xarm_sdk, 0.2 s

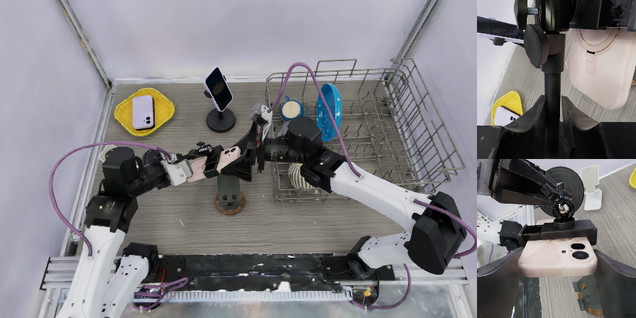R 217 60 288, 15 98 -10, 92 -17 -36, 76. L 236 193 252, 64 -69 -35, -72 -37 -59, 16. Camera -173 32 968, 50 1 -87, -1 -100 -1
right.set_servo_cartesian([217.1, 60.1, 287.9, -104.6, -67.9, 5.1])
right.set_gripper_position(740)
left.set_servo_cartesian([235.9, 192.8, 252.1, -120.7, -47.1, -113.7])
left.set_gripper_position(154)

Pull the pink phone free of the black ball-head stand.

right.set_servo_cartesian([196.0, -7.3, 287.8, -100.9, -50.1, 2.2])
right.set_gripper_position(340)
left.set_servo_cartesian([246.6, 220.6, 244.8, -121.3, -44.6, -108.2])
left.set_gripper_position(0)
